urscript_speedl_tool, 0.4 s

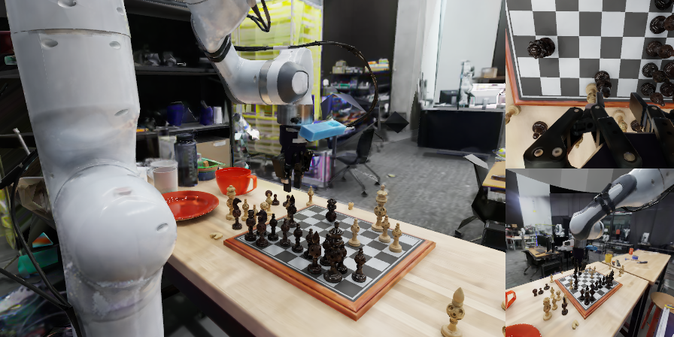R 102 255 793, 0 100 2, -74 1 -68, 34. Camera 395, 0 25 97, 100 1 0

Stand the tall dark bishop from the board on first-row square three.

speedl(in_tool([-0.003, -0.005, 0.011, -0.01, 0.00, -0.01]), a=5)
rq_move(150)
